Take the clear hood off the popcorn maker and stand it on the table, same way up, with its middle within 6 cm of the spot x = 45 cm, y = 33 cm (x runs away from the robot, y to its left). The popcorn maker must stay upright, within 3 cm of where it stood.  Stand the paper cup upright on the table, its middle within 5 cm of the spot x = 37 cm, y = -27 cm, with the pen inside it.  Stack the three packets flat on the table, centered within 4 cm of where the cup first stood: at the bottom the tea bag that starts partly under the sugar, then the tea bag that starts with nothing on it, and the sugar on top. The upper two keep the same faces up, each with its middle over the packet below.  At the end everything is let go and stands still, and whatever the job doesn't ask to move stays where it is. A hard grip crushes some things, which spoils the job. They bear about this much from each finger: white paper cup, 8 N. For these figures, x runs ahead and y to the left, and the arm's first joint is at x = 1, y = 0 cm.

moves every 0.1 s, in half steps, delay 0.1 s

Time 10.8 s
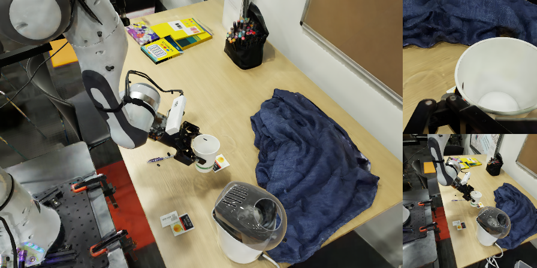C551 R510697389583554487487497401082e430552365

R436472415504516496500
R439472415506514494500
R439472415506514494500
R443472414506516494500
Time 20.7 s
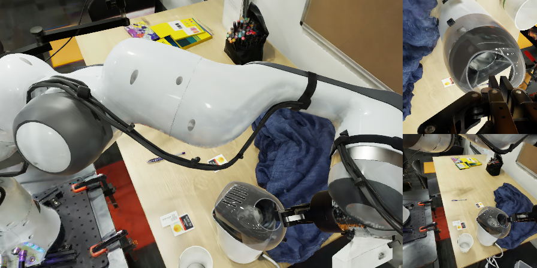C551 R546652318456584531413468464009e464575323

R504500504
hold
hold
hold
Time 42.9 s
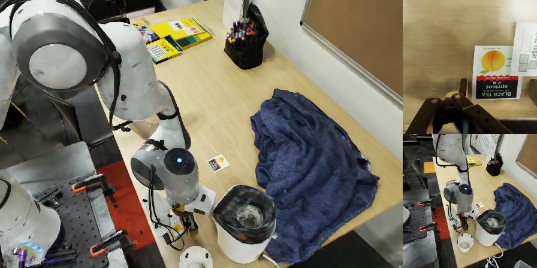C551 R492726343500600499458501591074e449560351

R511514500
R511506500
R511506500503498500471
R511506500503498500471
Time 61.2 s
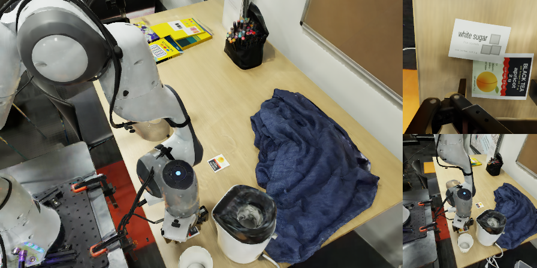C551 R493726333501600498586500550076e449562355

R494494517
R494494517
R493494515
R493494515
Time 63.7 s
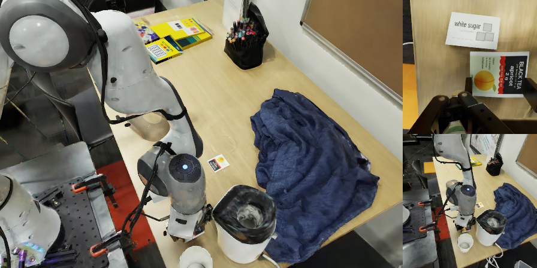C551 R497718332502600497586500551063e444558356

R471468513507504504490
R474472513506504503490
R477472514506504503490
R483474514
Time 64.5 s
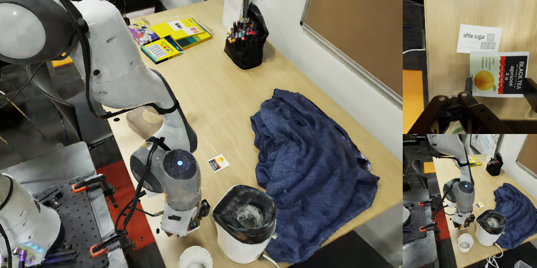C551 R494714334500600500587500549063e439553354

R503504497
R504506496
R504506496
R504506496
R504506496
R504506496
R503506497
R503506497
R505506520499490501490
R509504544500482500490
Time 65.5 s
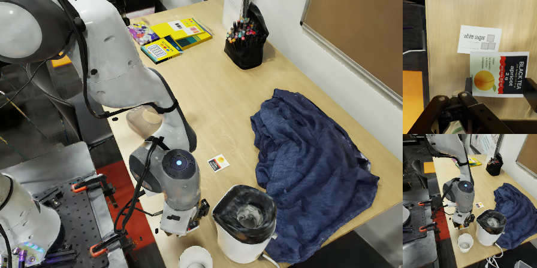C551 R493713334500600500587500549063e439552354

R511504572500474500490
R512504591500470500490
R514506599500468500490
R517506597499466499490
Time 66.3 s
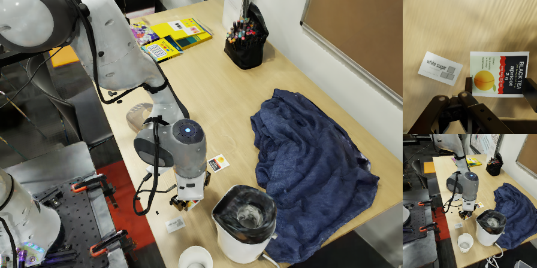C551 R498713356500600500567500575063e436554362

R544510587500456500490
R546512586500454500490
R549512586501452501490
R549514586501452501490
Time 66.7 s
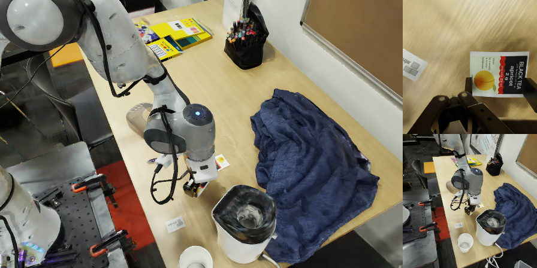C551 R504714369500600499550501587063e436557365

R549512586501450501490
R549512589501450501490
R547514590501450501490
R548514592501452501490
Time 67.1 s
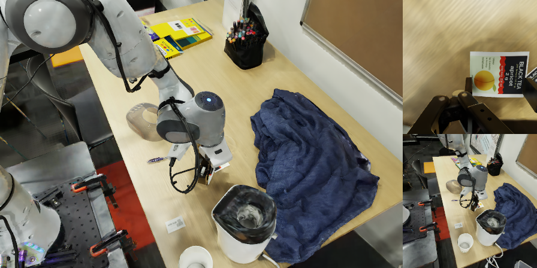C551 R511714382500600499525501597063e438561369

R548514592501452501490
R548514592501450501490
R548514592503450500490
R550514593503450500490
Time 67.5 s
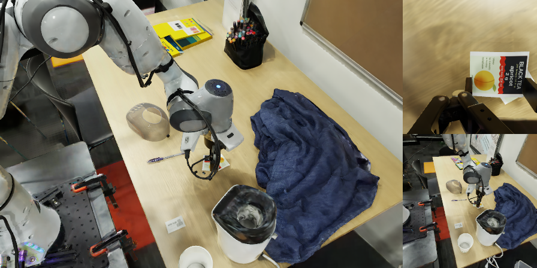C551 R517715393500600499505501600063e440565371

R551514592503450503490
R551514592503452503490
R554514592503452503490
R554514592503452503490
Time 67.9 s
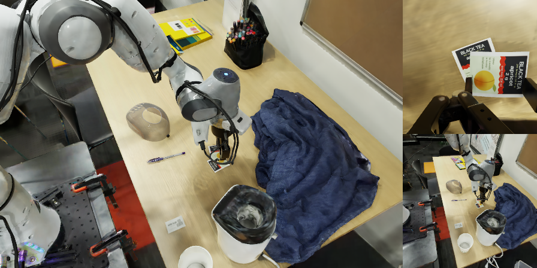C551 R523715405501600498482502598063e442571374

R541514569504464502490
R536516565504466502490
R532516560504468504490
R530512557504470504490
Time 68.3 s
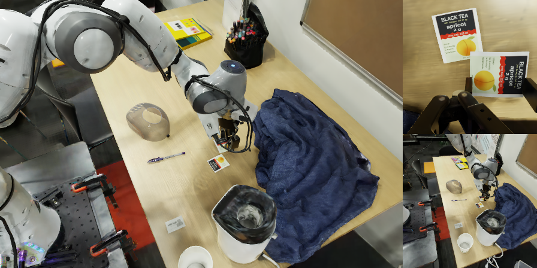C551 R528716415501600498465502594063e445577375

R526520550506476503490
R522526540504482502490
R516530532503486503490
R509530524503488503490
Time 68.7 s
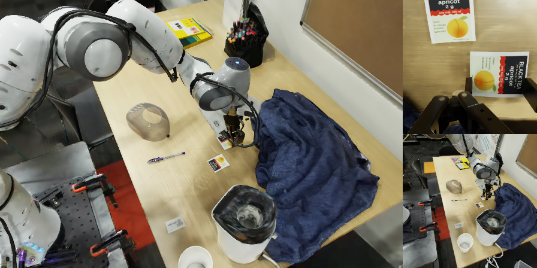C551 R531718420501600498456502590063e447582376

R507528521506490503490
R504524518506492503490
R505518517506494503490
R505516517506494503490
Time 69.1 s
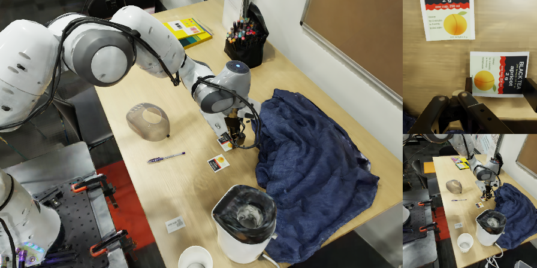C551 R532723420500600497454503589063e448586377

R504516518506494503490
R502514517504496502490
R502510517504496502490
R502506517504496502515
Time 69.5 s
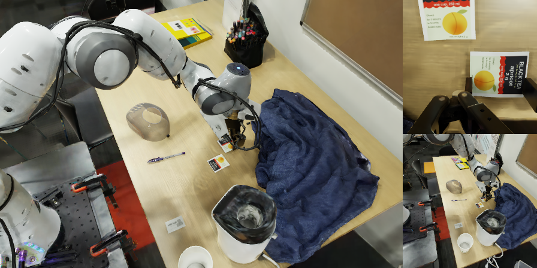C551 R532724420500600497454502589063e449587377

R502504517506496500515
R502502517506496500515
R501502516506496500507
R502502514504496502500
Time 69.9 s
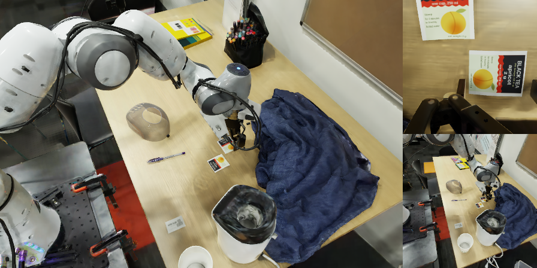C551 R532724421500600498454502589078e449588377

R504502510
R504502504
hold
hold
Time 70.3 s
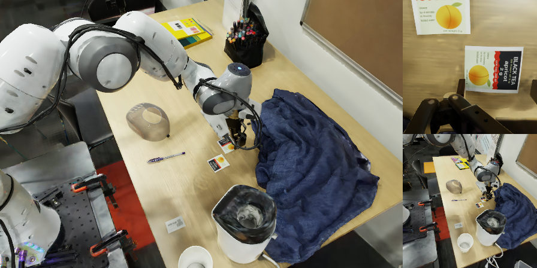C551 R532725422500600500453500588078e450588376

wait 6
R496476496
R493452493
R485432476500498500495
R471416455500496500495
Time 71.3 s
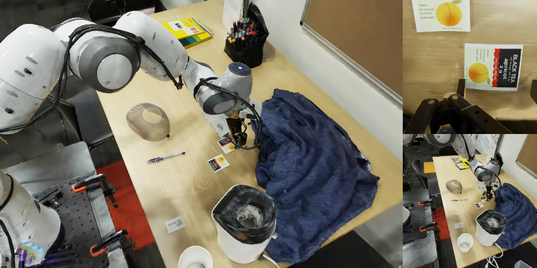C551 R533723423500600500452500588078e450587376

R457432428
R443450408
R436470398
R433484398499496499500
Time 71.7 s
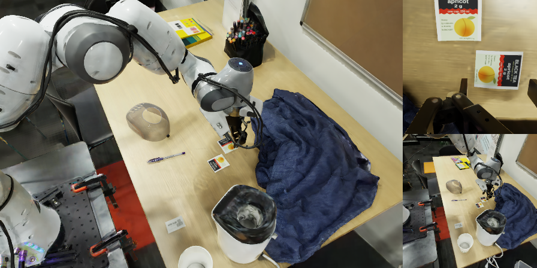C551 R530716416499600500451499587073e448579373

R445488425
R448492436
R455494446
R459494448
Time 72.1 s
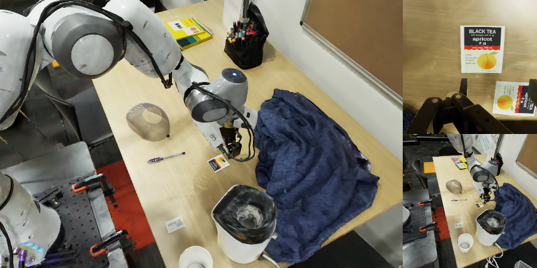C551 R525717405498600499450500587073e447573370

R467492460
R474496470
R479500478
R482504481
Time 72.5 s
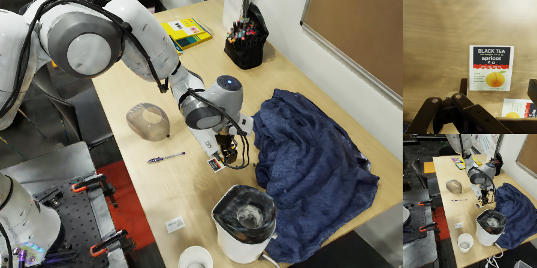C551 R521719400498600499450500587073e447571368

R483504483
R488502484
R492504488
R495508491
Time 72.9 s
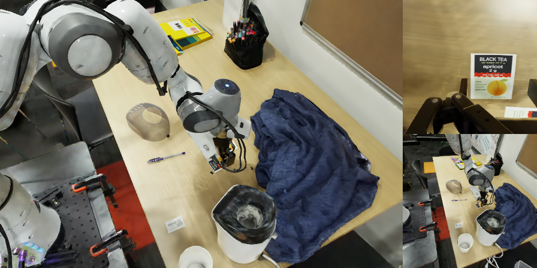C551 R520721399498600499450500586073e447571368

R496512493
R497514491
R497510491
R500506492
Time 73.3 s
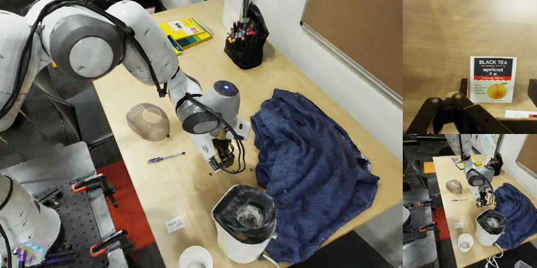C551 R519722399498600499450499586073e448571367

R502502493
R500500494
R500500494
R499500493
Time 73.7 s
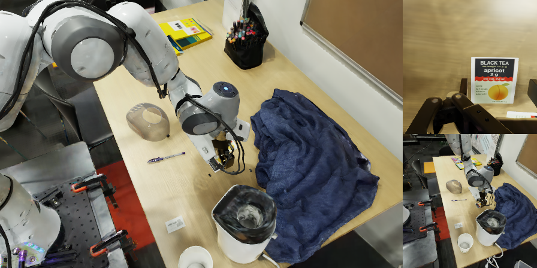C551 R519723399498600500450500586073e448572367

R497500494
R496498496
R497496497
R497494500
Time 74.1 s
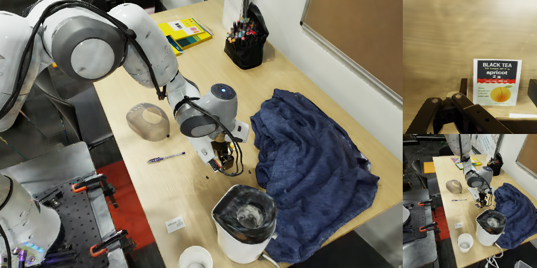C551 R519723398500600500450500586073e448572367

R499494501
R499494501
R500494500
R503502500
R506512500
R504518499
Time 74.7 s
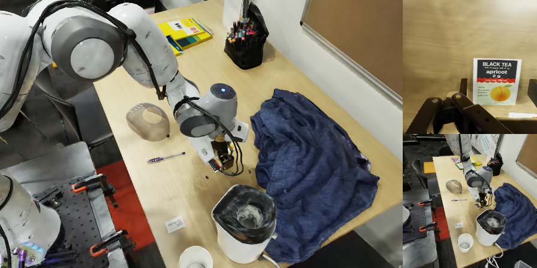C551 R519723398500600500449500586073e448572367

R504522499
R506526500
R506528500
R507532502
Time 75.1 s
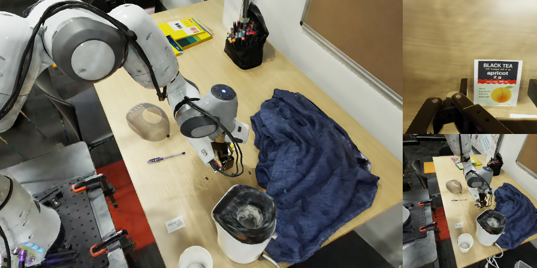C551 R519723398500600500450500586073e449572367

R508532503
R508532503
R510532505
R513528505
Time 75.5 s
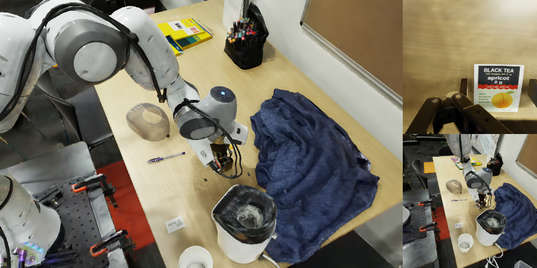C551 R518725397499600500450500586073e449573367

R513526505
R514514506
R514506506
R514506506500500500471
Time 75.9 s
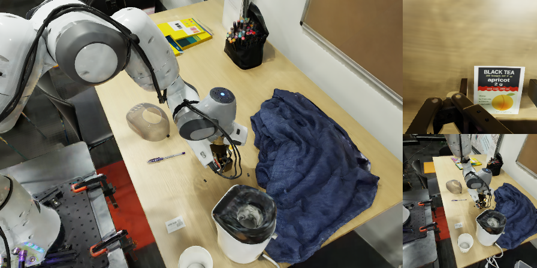C551 R518726397499600500450500586073e449573367

R513506505500500500471
R513506505500500500473
R507512504500500500483
R503516506499500501490
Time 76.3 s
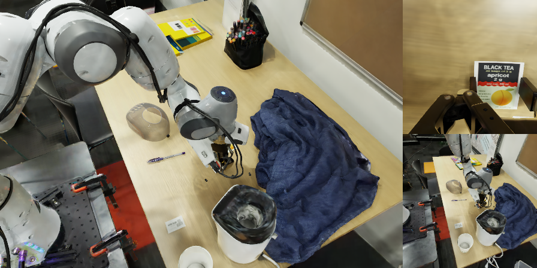C551 R520725397500600500450500586054e449572366

R504516504499500501490
R504516504499500501490
R504516504
R503516503
R503516503
R501516501
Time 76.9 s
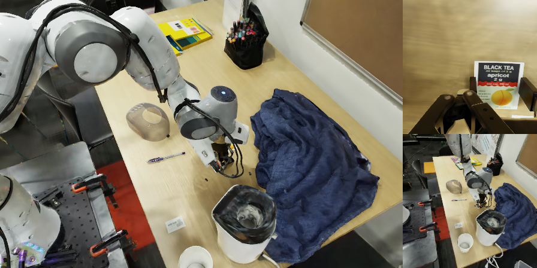C551 R520725398500600500449500586054e449573366

R500500500
R500484500
R500466500
R500448500
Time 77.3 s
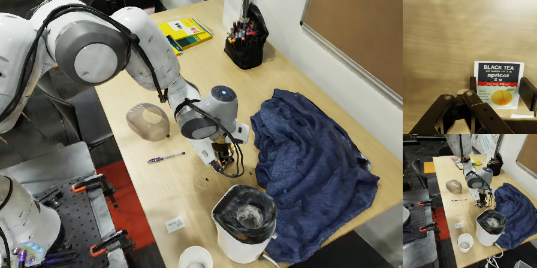C551 R520725398500600500449500586054e449573366

R499448499
R496452496
R494460494
R493468490
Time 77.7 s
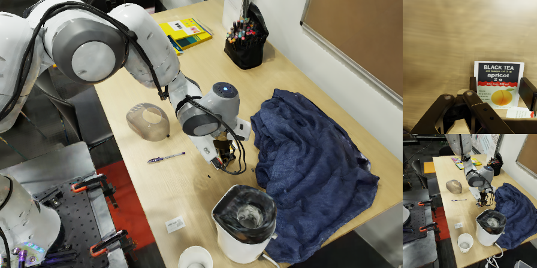C551 R521722399500600501448500586054e449571366

R492470488
R492474491
R490480493
R490488495
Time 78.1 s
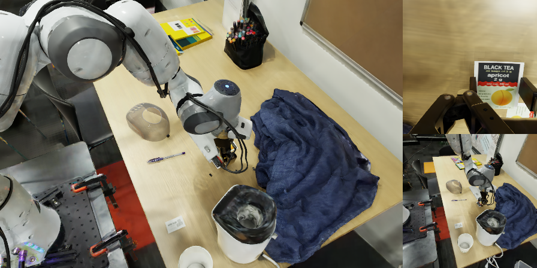C551 R521719398500600500449500586054e448570365

R490496498
R494502500
hold
R504504502
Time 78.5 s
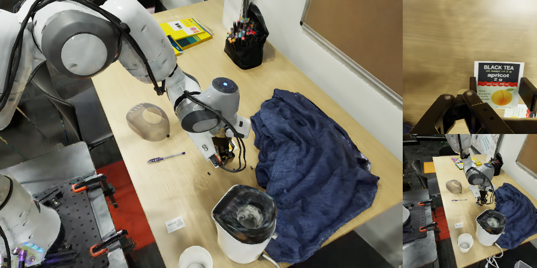C551 R519718398499600500450500586054e447568365

R506502500
R507502502
R507502502
R506502503
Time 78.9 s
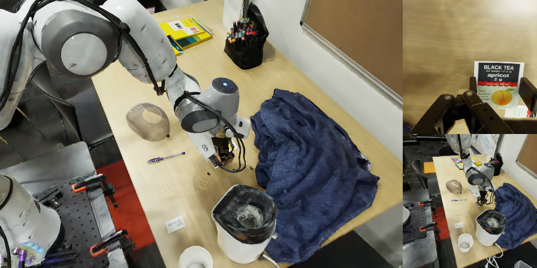C551 R519718398499600499450500586054e447568365

R506502503
R506502503
R506502503
R515500524501502499490
R523498547
R532498572501504499490
R534502586499506501490
R534508589500506503490
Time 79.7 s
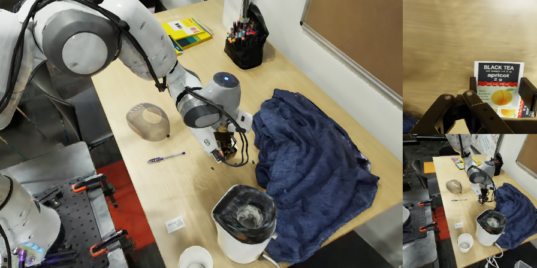C551 R522715404501600501451500587054e447569367

R535512580498506504490
R532516563497504503490
R527526549
R523534536497504503490
